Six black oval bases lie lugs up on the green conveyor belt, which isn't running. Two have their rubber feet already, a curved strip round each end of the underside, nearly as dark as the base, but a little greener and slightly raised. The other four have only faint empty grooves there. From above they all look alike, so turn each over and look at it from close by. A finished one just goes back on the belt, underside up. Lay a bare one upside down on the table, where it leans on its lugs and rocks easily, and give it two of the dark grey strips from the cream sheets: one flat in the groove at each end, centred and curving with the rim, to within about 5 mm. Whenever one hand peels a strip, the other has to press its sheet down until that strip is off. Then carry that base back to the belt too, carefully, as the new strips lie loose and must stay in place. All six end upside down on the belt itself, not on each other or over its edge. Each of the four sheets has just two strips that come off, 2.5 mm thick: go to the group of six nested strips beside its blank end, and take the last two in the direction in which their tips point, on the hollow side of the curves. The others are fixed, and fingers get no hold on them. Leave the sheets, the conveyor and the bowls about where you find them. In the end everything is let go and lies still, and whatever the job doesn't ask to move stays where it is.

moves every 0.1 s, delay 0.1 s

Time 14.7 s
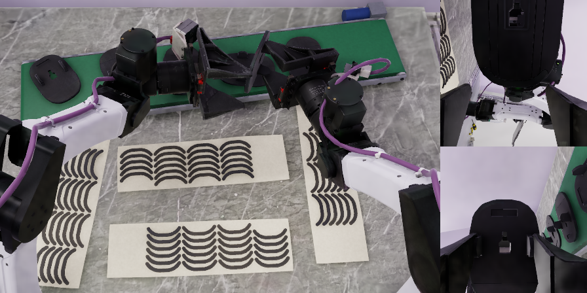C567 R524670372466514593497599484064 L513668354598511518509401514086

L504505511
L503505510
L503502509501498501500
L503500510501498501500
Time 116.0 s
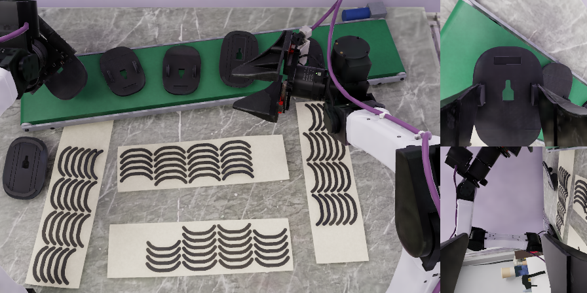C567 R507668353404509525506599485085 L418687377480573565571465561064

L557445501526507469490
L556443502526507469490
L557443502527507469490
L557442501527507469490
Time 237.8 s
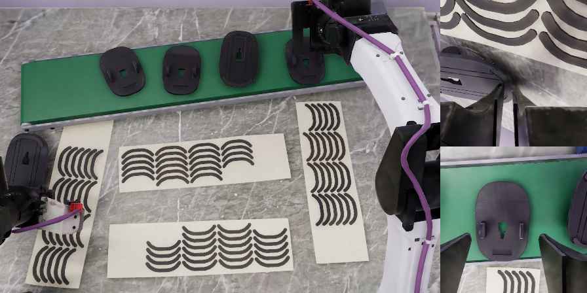C567 R551691395494574567599499511079 L405714317505589545488546412010

L500500499500500499490
L501500499500501499495
hold
hold
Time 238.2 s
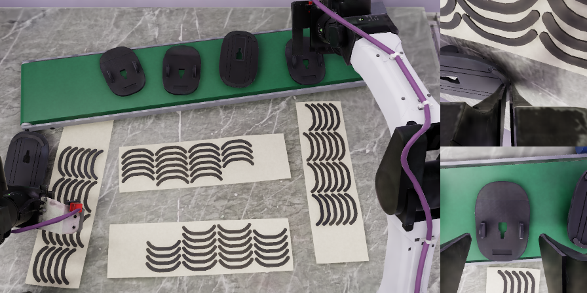C567 R551691395494574567599499511079 L405714317506589546488546412005

L500500499
L500499499500500501496
L500498499
L499497500501500502496
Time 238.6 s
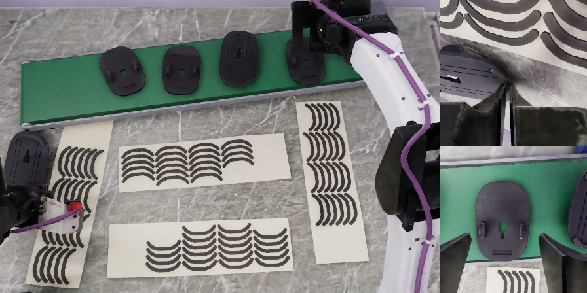C567 R551691395494574567599499511079 L405713317506588546489547412005

L497498501
L497499501501499502496
L497499501
L497499501
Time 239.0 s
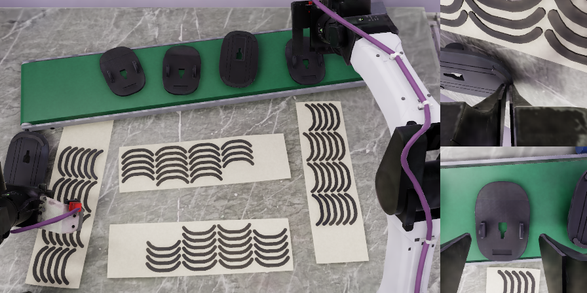C567 R551691395494574567599499511079 L405713317506588547488548413005

L497499501
L497500501
L497500501
L497499501
L497500501
L497500501
L498500501
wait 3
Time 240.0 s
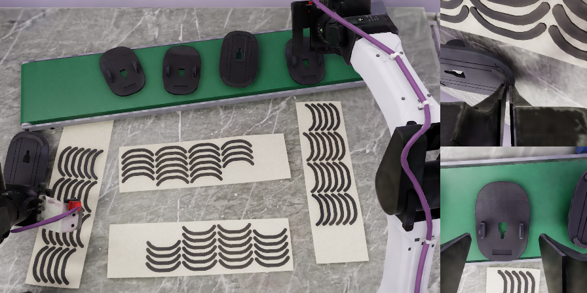C567 R551691395494574567599499511079 L404712318504588548488548413005

hold
L502501499
L501501499
L501501499
L501501499
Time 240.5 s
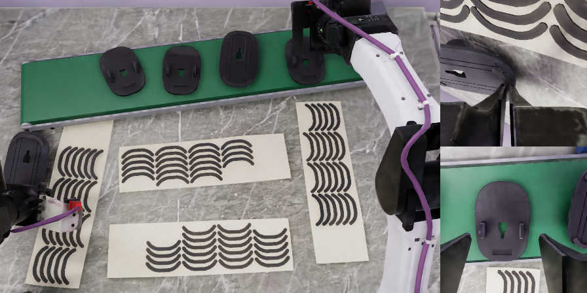C567 R551691395494574567599499511079 L404712318504588548488548413004

L501501499
L501501499
hold
L500501499
L500501499
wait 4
L500502499
L500503499
L500505499499500499496
L500506499498500499496
L500505500
L500503501
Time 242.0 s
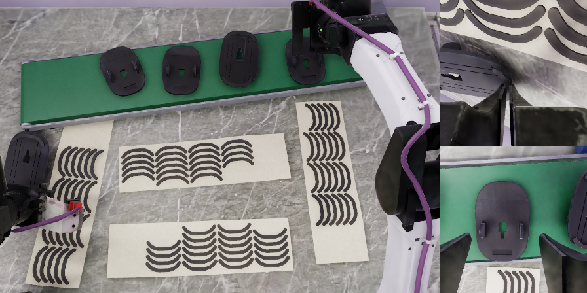C567 R551691395494574567599499511079 L405714317505589546488546412004

hold
L500499502
L500499502
L500499502
L500499502
hold
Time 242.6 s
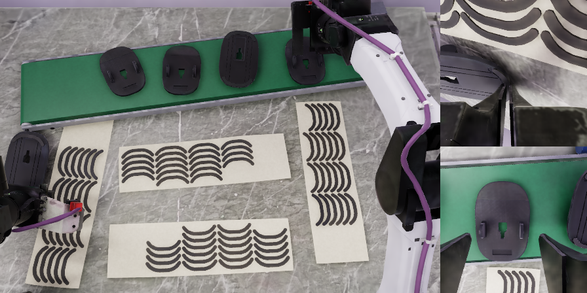C567 R551691395494574567599499511079 L405714317505589545488546412004

hold
hold
hold
hold
